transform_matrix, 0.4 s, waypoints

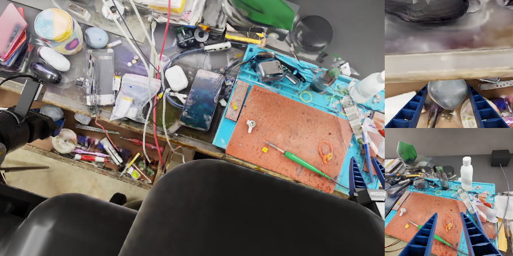R 271 -285 170, 80 29 -53, 26 -96 -14, 40. L 193 437 -58, 47 -2 -89, -4 -100 0, 65. Camera 130 21 834, 16 5 -99, 30 -95 0
right matrix: 0.548 0.257 0.796 0.271 0.028 -0.957 0.289 -0.285 0.836 -0.136 -0.531 0.170; gripper: 0.040
left matrix: 0.884 -0.039 0.465 0.193 -0.035 -0.999 -0.019 0.437 0.466 0.000 -0.885 -0.058; gripper: 0.065

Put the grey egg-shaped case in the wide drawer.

right matrix: 0.548 0.257 0.796 0.271 0.028 -0.957 0.289 -0.284 0.836 -0.136 -0.531 0.170
left matrix: 0.882 -0.039 0.470 0.209 -0.034 -0.999 -0.020 0.435 0.471 0.002 -0.882 -0.070; gripper: 0.025
